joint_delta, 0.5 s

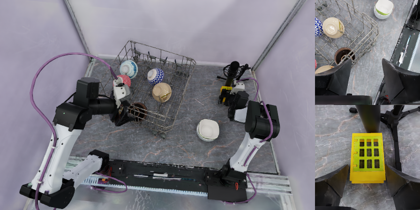R joints -9 115 46 45 -6 -4, 481 -360 24, 92 -2 -40, -3 -100 0, 80. L joints -13 51 73 -63 43 31, 172 157 315, 38 -79 -48, -90 -43 0, 65. Camera -161 27 940, 51 4 -86, 9 -100 1

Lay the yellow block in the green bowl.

R500500500500500500470 L500500500500500500501
